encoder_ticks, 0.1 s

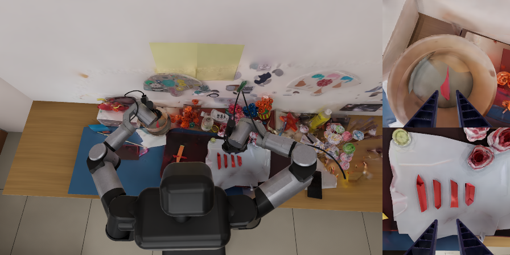R joints -90 -82 89 -120 -95 70 -33, 296 -257 135, 0 0 -100, 0 -100 0, 28. L joints -67 45 -51 -77 57 76 31, 536 181 97, 37 0 -93, 24 -97 10, 27. Camera 7 -46 1308, 35 1 -94, -3 -100 -2
1023,1113,3062,683,969,2848,1678,28,1286,2563,1465,1177,2694,2913,2397,27

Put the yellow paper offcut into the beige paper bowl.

1023,1113,3062,683,969,2848,1678,27,1222,2562,1491,1159,2754,3037,2335,48
